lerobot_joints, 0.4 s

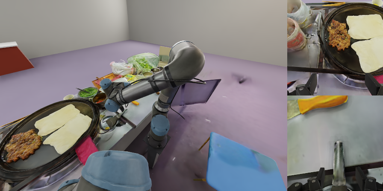R joints -58 -82 -131 -63 82 128, 379 -273 106, -2 -20 -98, -99 11 0, 60. L joints -47 -54 -109 -85 72 41, 377 360 430, 50 -1 -87, -2 -100 -1, 88. Camera -120 0 728, 49 -58 -66, -77 -64 0
{"right_j1.pos": -57.9, "right_j2.pos": -81.8, "right_j3.pos": -131.1, "right_j4.pos": -63.0, "right_j5.pos": 81.5, "right_j6.pos": 128.5, "right_grip.pos": 68, "left_j1.pos": -46.5, "left_j2.pos": -53.8, "left_j3.pos": -109.3, "left_j4.pos": -85.2, "left_j5.pos": 71.6, "left_j6.pos": 40.8, "left_grip.pos": 100}

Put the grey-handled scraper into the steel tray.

{"right_j1.pos": -58.2, "right_j2.pos": -84.1, "right_j3.pos": -133.4, "right_j4.pos": -58.4, "right_j5.pos": 81.5, "right_j6.pos": 128.2, "right_grip.pos": 68, "left_j1.pos": -46.5, "left_j2.pos": -53.8, "left_j3.pos": -109.3, "left_j4.pos": -85.2, "left_j5.pos": 71.6, "left_j6.pos": 40.8, "left_grip.pos": 100}
